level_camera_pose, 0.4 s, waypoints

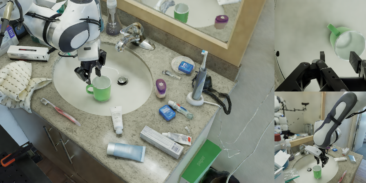R -167 855 712, -1 100 -4, 62 4 79, 50. Camera 874, 0 80 60, 100 0 0
R458714428499600496562504579050

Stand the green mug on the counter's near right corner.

R459715430496600495562507578050
